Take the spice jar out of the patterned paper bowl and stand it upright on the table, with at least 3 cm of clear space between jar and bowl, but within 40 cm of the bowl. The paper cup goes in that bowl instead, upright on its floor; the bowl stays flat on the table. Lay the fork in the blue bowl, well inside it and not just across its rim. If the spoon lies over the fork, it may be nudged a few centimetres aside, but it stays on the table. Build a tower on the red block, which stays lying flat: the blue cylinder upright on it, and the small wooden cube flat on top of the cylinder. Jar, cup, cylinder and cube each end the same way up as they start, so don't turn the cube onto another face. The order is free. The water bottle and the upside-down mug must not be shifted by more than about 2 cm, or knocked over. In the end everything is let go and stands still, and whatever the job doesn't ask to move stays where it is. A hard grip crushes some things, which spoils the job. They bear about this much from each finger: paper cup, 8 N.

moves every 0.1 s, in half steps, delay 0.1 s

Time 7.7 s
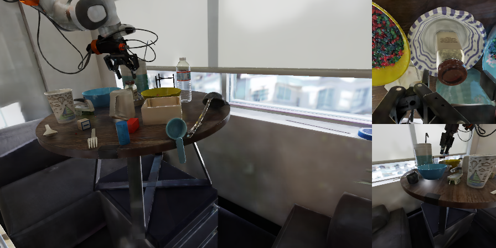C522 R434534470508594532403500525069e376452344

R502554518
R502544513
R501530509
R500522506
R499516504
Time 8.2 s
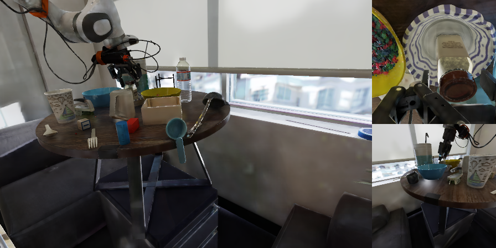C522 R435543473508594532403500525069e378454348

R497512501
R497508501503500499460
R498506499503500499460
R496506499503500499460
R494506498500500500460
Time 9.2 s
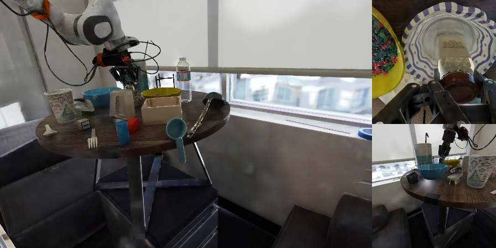C522 R435544474509594533403500525043e378454349

R495506496
R497506497
R497506497
R497496497
R497488497
R497462497
R497436497
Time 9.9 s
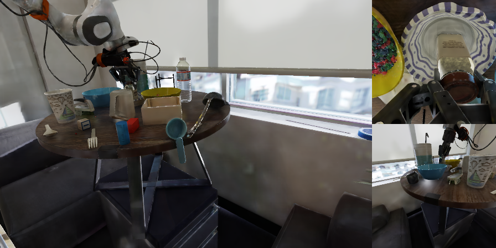C522 R435544474509594534403500525043e378454348

R501396496
R508360496
R511348498
R513354498
R513386498
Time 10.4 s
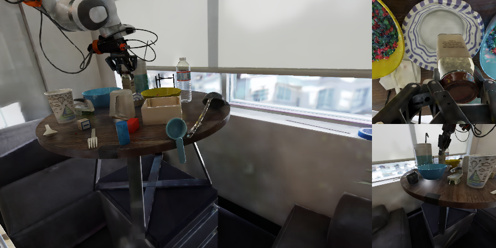C522 R433530473508594533403500523043e376452346

R515414499
R517444500
R517460500
R517466500
R516468502
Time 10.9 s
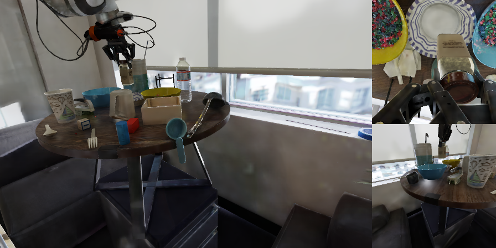C522 R433521473507594533403500523043e375452344

R516470504
R513478505
R511490504
R508500503
R506506502
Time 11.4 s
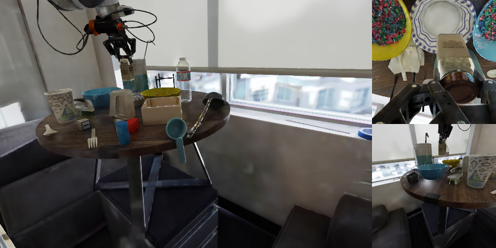C522 R435516473508594533403499525043e376452344

R502506501
hold
hold
hold
hold
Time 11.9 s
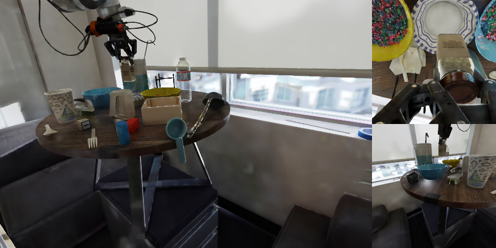C522 R435517473508594532403500525043e376452344

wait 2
R488498498
R478498496500498500490
R450496492500496500490
R424494485500494500490
R404494478500494500490
R395496468500492500490
R395498462500492500490
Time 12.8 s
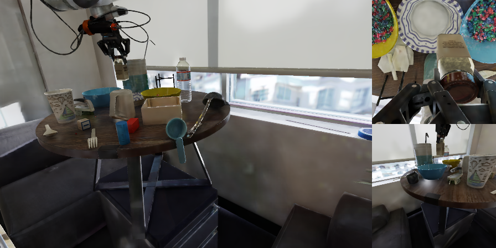C522 R426516475507594533402499522043e374451343

R397500460501494498490
R400500459501494498490
R399502461501494498490
R429504468
R431504468501496498490
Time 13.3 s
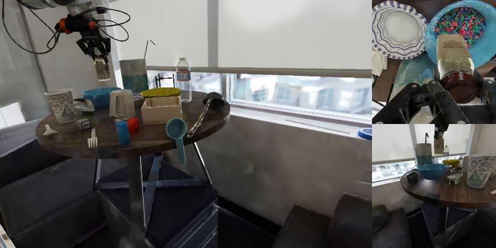C522 R405514471505594533401500516043e367449335

R428504469503496499490
R415504471503494499490
R433504473
R429502474
R427500473503496499490
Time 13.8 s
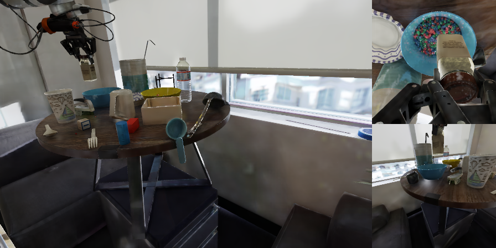C522 R392514468504594533401500513043e363449329

R414500473503494499490
R404506471502494501490
R402512471502492501490
R413516470502494501490
R429538472
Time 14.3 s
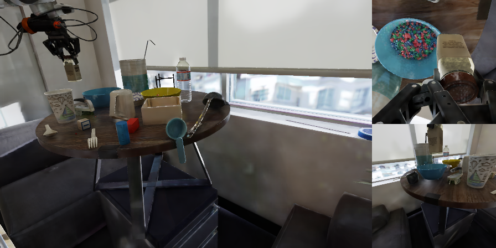C522 R377514466503594533400500509043e361449325

R442558477
R466578483
R481592487
R493596489
R498590493
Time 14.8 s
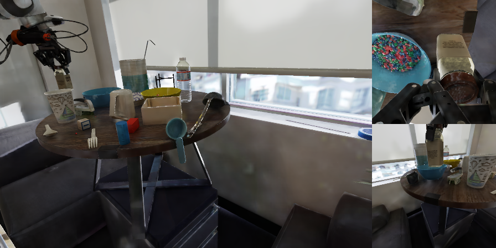C522 R368524463503595532400501507043e359449324

R497572497
R496560499
R496548501
R496542501
R496534499
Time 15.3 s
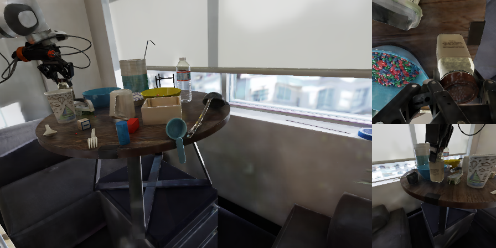C522 R368536463503595532400500507043e359449326

R496530499
R498526499
R498526499
R498520499
R499520497
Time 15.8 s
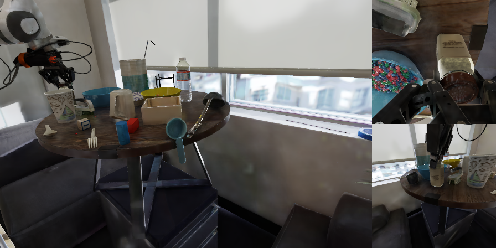C522 R368541463502595532400500507043e360449327

R499522497
R499520497
R499516497
R498512499
R500508500
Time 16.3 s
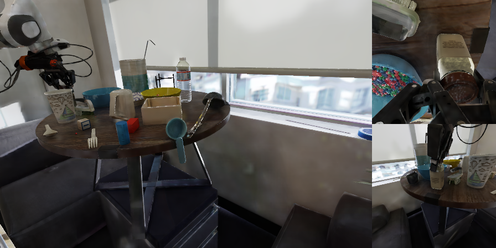C522 R367543463502595532400500507043e360449328

R500506500
R501506498
R499504497
hold
hold
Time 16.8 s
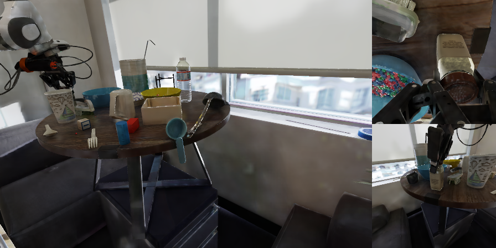C522 R367544463502594534400500508043e360449328

hold
R501496498
R501496496
R501496496
R501498496
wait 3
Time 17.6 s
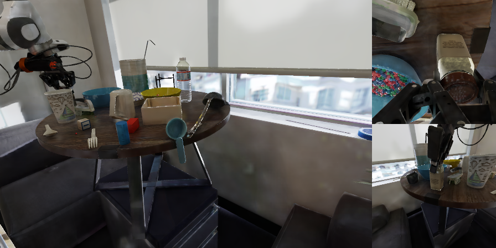C522 R367544463503594534400500508043e360449327

hold
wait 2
R502500501500498500524
R502500501500498500524
R502500501500498500524
R500500500500498500519
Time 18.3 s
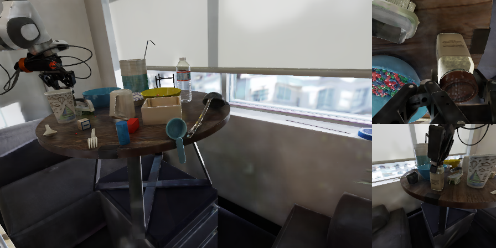C522 R367544463503594534400500508053e360449327

R500502500500498500510
hold
R500504500
R500504500
hold
hold
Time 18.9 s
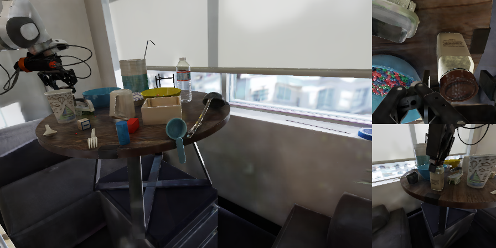C522 R367544463503594534400500508068e360449327

hold
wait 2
R498492499
R499484496
R497456486
R496430475
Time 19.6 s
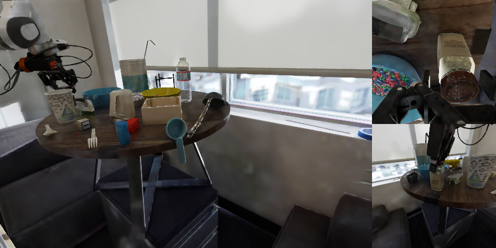C522 R368544462503594535400500507068e359449326

R495406449492502497500
R493392425484502490500
R493406408478504485465
R497426399473504480465
R502450403473506475468
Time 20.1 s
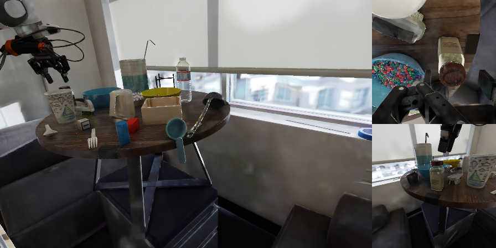C522 R367530453506596529400504506061e356449316

R506466402474510473478
R508474407474512473486
R510478414475512474500
R511480434480510478500
R515488446482510479500
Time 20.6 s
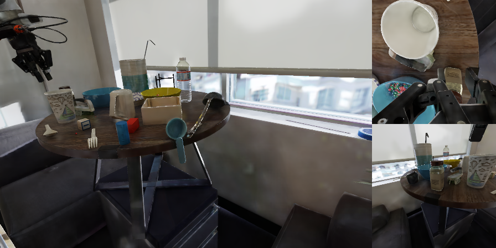C522 R366525436518597514402517505033e352451307

R518496456484512479500
R521500461484512479500
R521500467485512482500
R518500473489510483500
R518498479491510484500
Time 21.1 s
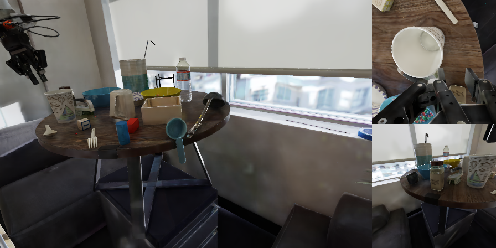C522 R367526428526597504403525504033e351452306

R520502486493510485500
R521506489493510485500
R521510490492510486500
R519508494494510487500
R517502495495510490500
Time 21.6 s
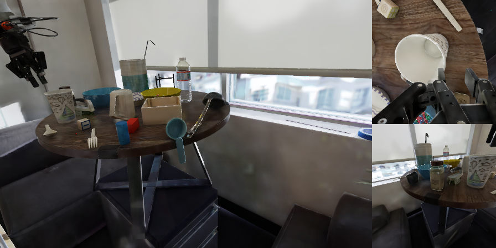C522 R368528426529596501404529503033e350452306

R516496497495510490500
R514494497497508490500
R513492498497508490500
R513490498497508490500
R509490499498508493500
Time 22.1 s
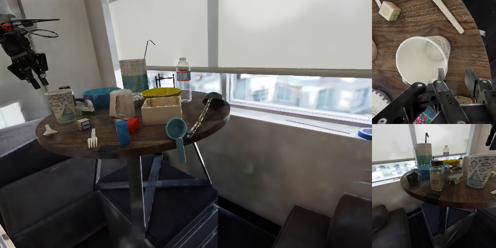C522 R370529426531595499405531505033e350452307

R506490502499504496500
R502492505
R501496504
hold
hold
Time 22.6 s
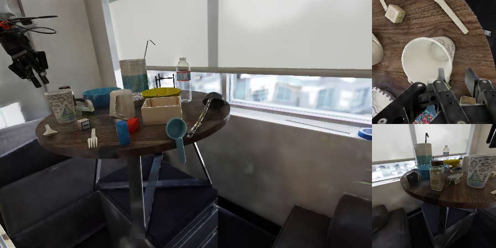C522 R370528426533594498406533507033e350452308

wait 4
R503508499
R505518498
R511538498
R518556498
R522562499
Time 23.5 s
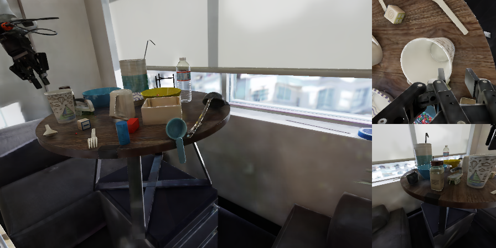C522 R371530425533594496406533506033e350451309

R521560501
R516548502
R512538502
R509528503506500500500
R508522503506500500500
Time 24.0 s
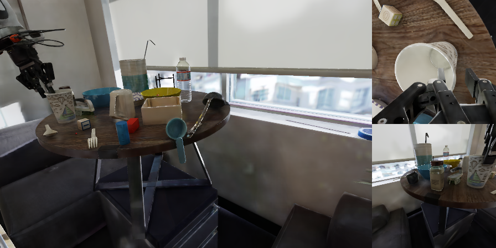C522 R374538425533594495406533506033e351451311

R507516505506500500474
R505514504506500500474
R505512504506498500476
R503512503506498500486
R503512503506498500495
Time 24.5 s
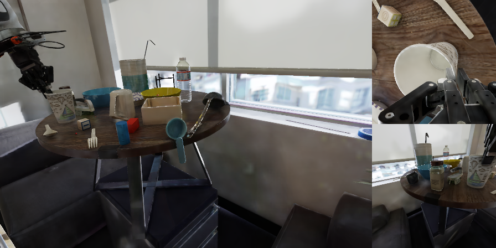C522 R374539425533594495406533507009e351451311

R504510499
R503508497
R504504495
R501498496
R501494498
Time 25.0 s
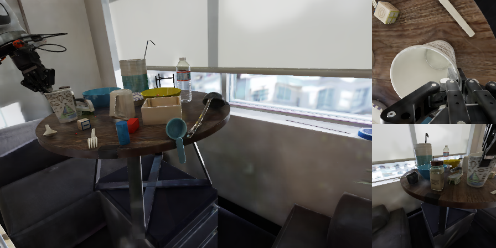C522 R375541426533594497406533507007e350451310

R498494499
R497494501
R502494501
R506492500
R509478499
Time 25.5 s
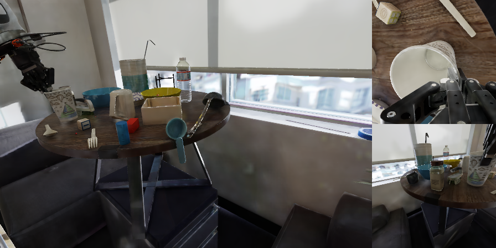C522 R375540426533594498406533507007e350451309

R511466500
R509440499499498504500
R504418499497496508500
R499410497493496512500
R492410497494496517500
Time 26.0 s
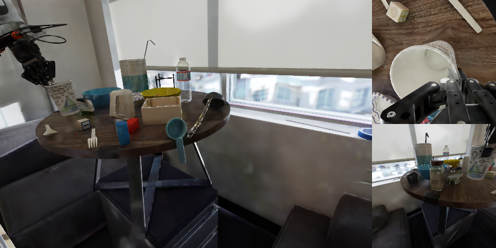C522 R378532426533594500406533509007e350452307

R484432496494496517500
R482452498492496516500
R480474497491496514500
R480488497491496512500
R482494498492496510500
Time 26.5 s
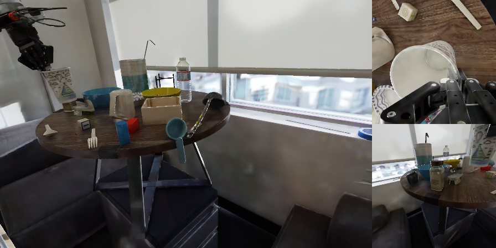C522 R379522426530596501405529510007e350452305

R482496498492496510500
R482496498492496510500
R482496498492496510500
R487496502493496508500
R492498504496496505500
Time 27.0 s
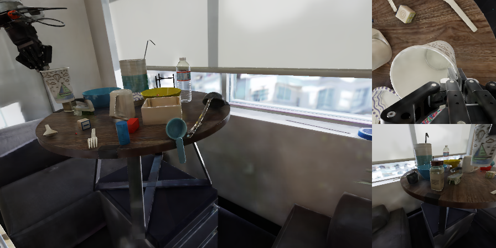C522 R377521425527596500404527508007e350452305

R496502505
R499502504
hold
hold
hold
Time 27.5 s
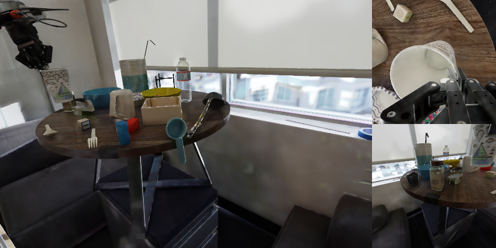C522 R376521426525597498403525507007e351451307

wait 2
R504492501
R509484505
R522464516500498500500
R536448530500496500500
R554446545498494499500
R570454560498494499500
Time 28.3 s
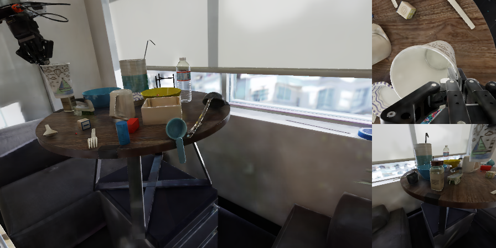C522 R379515428524597500403524505007e353451310

R578464565497494497500
R585480571495494496500
R586490574496494494500
R588496575496492494500
R587500577498492495500
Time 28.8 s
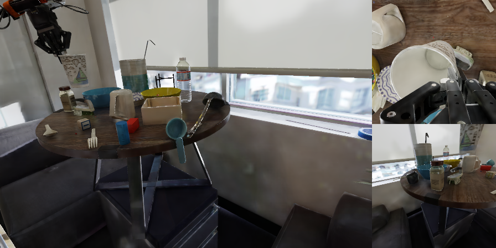C522 R391510439523597500403523501007e358449320

R588500579499492496500
R589500582501492496500
R590498586502492494500
R589498588502492494500
R589500588502492494500
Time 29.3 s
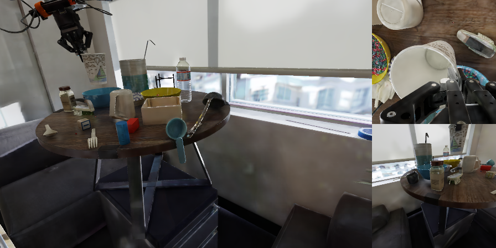C522 R404510449522598500402522497007e364449332

R589502590502492494500
R591504589502492494500
R589504588504492495500
R586522585503492497500
R582538579503492497500
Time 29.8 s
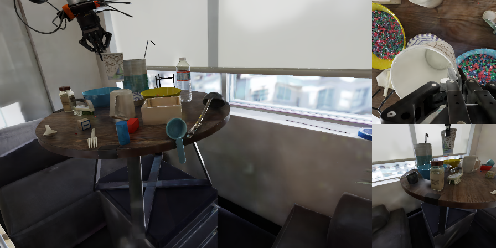C522 R417511461522598501403522493007e371452345

R562536563502494494500
R545552546502496494500
R527564531503496492500
R520574522505496493500
R517578513505498493500
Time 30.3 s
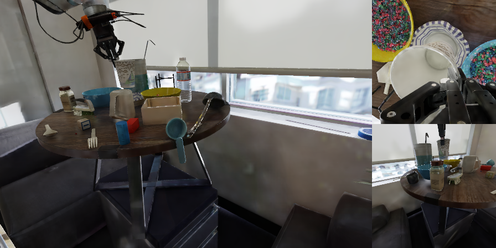C522 R425520469521598501403521491007e377455354

R515568505505498493500
R515560501503500492500
R513550500505500491500
R513544500505502491500
R511536500505502493500
